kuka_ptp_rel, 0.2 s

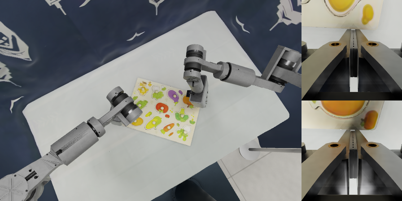R joints -44 89 62 -84 35 129 4, 366 -224 21, -17 -30 -94, 75 -66 7, 0. L joints 1 87 -2 -66 -91 79 55, 473 116 17, 0 11 -99, -75 66 7, 0. Camera 312 63 838, 20 -11 -97, -49 -87 0

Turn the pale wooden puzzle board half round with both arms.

R: PTP_REL {A1 1.19, A2 -1.06, A3 -0.18, A4 2.51, A5 1.12, A6 -1.71, A7 -5.22}
L: PTP_REL {A1 -0.01, A2 -0.37, A3 -0.09, A4 -1.95, A5 -0.35, A6 1.01, A7 -5.17}
